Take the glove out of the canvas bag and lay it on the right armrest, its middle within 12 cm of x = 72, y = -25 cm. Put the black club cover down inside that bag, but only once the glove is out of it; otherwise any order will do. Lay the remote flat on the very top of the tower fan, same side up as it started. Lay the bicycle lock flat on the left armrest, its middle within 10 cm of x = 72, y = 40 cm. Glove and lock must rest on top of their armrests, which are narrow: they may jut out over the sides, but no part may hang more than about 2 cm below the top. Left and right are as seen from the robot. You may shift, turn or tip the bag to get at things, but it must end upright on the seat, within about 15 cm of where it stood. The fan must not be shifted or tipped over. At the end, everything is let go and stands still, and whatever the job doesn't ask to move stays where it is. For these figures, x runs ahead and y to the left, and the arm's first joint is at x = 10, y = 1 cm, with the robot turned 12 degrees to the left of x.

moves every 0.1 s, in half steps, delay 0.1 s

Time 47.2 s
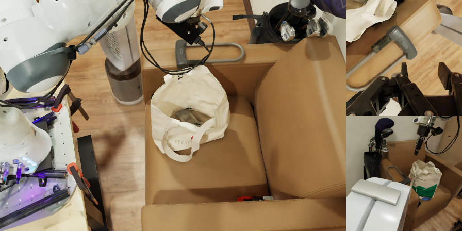C562 R507716442486595530420472554047e432612347

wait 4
R503500501503500501500e504504498
R500504500503504505500e504504498
R496510500503510510500e504504500
R490516499506518515500e504504500
R485524497507526521500e505504502
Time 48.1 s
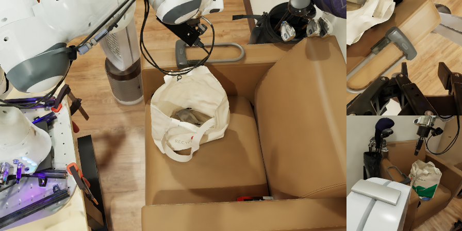C562 R507717441484594532424468556047e432612348

R481530494505534527500e504504503
R477536492507540533500e504504503
R476538490509546536500e505502504
R475540488508552539500e503502505
R479540486507558542500e500500504
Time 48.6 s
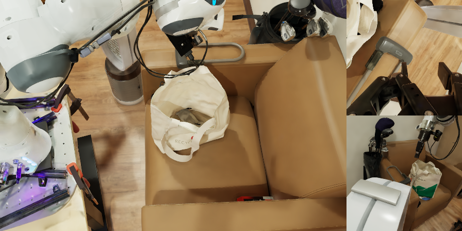C562 R504721441475588541445452569047e433613348

R484540484506564545500e498500505
R489538481505570547500e499498507
R496538477506576549500e497496506
R502538471507580551500e495496507
R510538467506582552500e495494507
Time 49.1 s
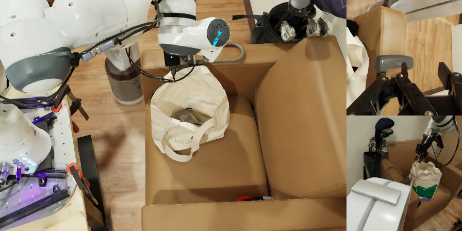C562 R503728438471573561501436577047e434614349

R516538459506584552500e495494507
R525538454504586553500e493494508
R530538447505588554500e493494508
R535538440507590553500e493494508
R538538431508590552500e492492507
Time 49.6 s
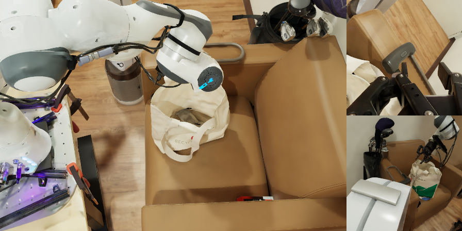C562 R510732430488560579560441554047e434614350

R537538423508590552500e491492505
R538538415509588550500e491492505
R537538409509586550500e491492505
R535538406512582546500e492492507
R531536403513580545500e494494506
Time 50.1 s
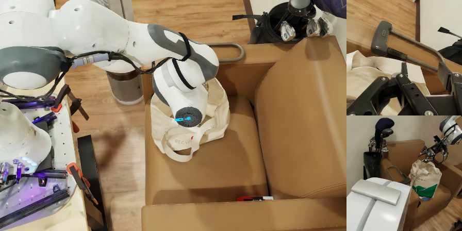C562 R523735414519551584591459504047e433613350

R526536401513576541500e493494504
R520536403512572539500e493494504
R513536404513566536500e493494504
R506536410512560534500e493494504
R500534418512554530500e495496503
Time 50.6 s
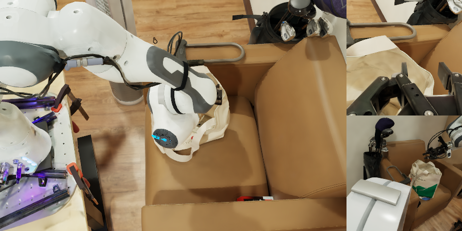C562 R532737398544547576590477462047e433612351

R495534428510546526500e495496503
R488534440509538525500e497496504
R483534452505530522500e497498504
R478532469503520519500e497498504
R473532483500512516500e499498503
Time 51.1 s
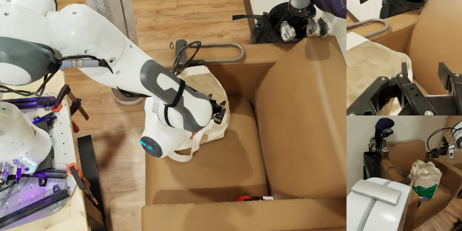C562 R536738385559546566578489438047e432612351

R471532493499506514500
R470532496499504514500
R470532496498504513500
R470532496498504513500
R474526498497502511500
